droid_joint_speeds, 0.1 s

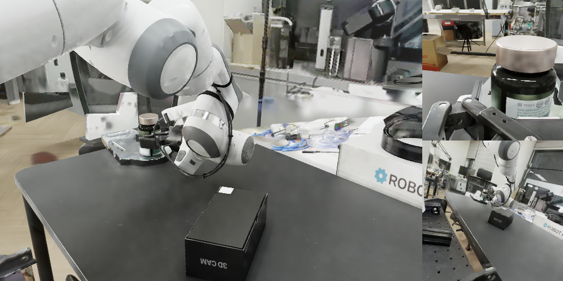R joints 9 74 21 -66 77 112 43, 607 504 82, -19 98 -8, 98 19 0, 88. Camera 50 -404 449, 62 70 -35, 75 -66 0

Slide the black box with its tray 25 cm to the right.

[-0.20, -0.34, -0.08, -0.40, -0.08, -0.08, -0.02, 0.00]
